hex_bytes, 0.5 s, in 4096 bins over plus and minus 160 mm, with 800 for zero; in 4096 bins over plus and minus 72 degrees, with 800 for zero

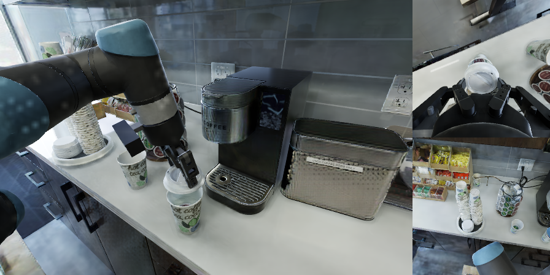R -62 286 362, 19 97 13, -57 0 82, 75. Camera 457, -2 48 88, 100 3 0

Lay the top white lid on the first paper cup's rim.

87A7D38F8800800800689
